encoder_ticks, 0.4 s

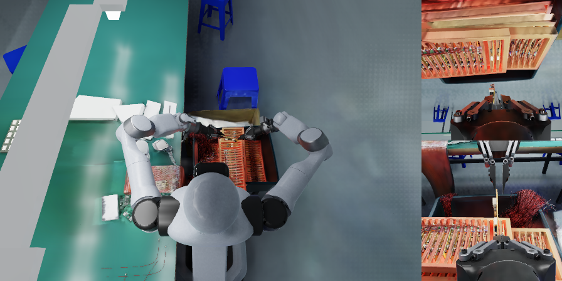R joints -152 -49 73 60 71 23 -59, 528 -182 -18, -1 74 -67, 100 1 0, 1. L joints 150 70 -70 -68 93 21 -37, 528 -89 15, 0 -84 -54, 100 0 0, 15. Camera -143 10 1265, 46 -1 -89, -1 -100 1
322,1486,2881,2728,2861,2315,1376,1,3749,2850,1246,1269,3103,2286,1625,15

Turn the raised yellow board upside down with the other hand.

323,1485,2879,2728,2861,2315,1378,0,3749,2850,1246,1270,3103,2280,1625,0
